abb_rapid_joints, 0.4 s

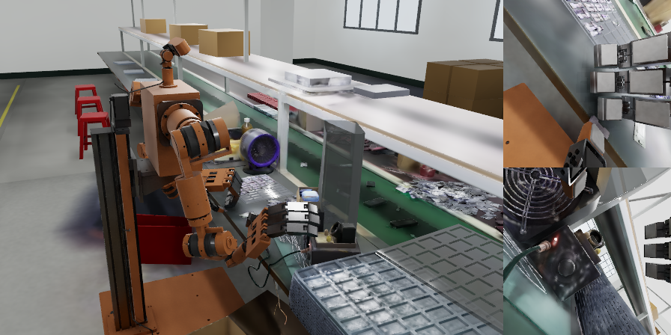R joints 101 -81 -141 -57 -114 130 150, 328 -435 143, 94 -1 -33, 0 100 -2, 114, tips -129 -30 147, -226 -162 111, -205 -195 107, -177 -221 95. L joints -80 -66 -18 95 -56 49 -107, 238 71 4, 13 14 -98, 96 22 15, 14, tips -132 67 122, -115 86 110, -86 108 115, -64 133 105. Camera -330 -1656 860, 35 87 -34, 93 -37 0
T_ROB_R: MoveAbsJ [100.5,-80.6,-140.7,-57.0,-114.4,129.6,150.0], vmax, fine, tool0;
T_ROB_R: g_MoveTo 114.0;
T_ROB_R: Set_thumb [-128.7,-30.0,147.3];
T_ROB_R: Set_index [-226.5,-162.4,111.2];
T_ROB_R: Set_middle [-204.5,-195.4,107.4];
T_ROB_R: Set_ring [-176.6,-221.4,94.8];
T_ROB_L: MoveAbsJ [-80.3,-66.3,-17.6,94.5,-56.4,48.8,-107.3], vmax, fine, tool0;
T_ROB_L: g_MoveTo 13.9;
T_ROB_L: Set_thumb [-132.1,67.0,122.1];
T_ROB_L: Set_index [-115.4,86.3,110.3];
T_ROB_L: Set_middle [-86.3,107.8,115.0];
T_ROB_L: Set_ring [-64.4,133.0,104.6];

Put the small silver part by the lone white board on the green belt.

T_ROB_R: Set_thumb [-128.9,-29.9,147.3];
T_ROB_R: Set_index [-225.6,-161.9,112.0];
T_ROB_R: Set_middle [-203.9,-195.0,107.9];
T_ROB_R: Set_ring [-176.2,-221.0,95.2];
T_ROB_L: MoveAbsJ [-80.1,-66.1,-17.7,95.7,-56.8,48.1,-106.1], vmax, fine, tool0;
T_ROB_L: g_MoveTo 13.3;
T_ROB_L: Set_thumb [-131.9,66.5,122.6];
T_ROB_L: Set_index [-115.0,86.1,110.8];
T_ROB_L: Set_middle [-86.5,107.9,115.0];
T_ROB_L: Set_ring [-64.5,133.1,104.6];
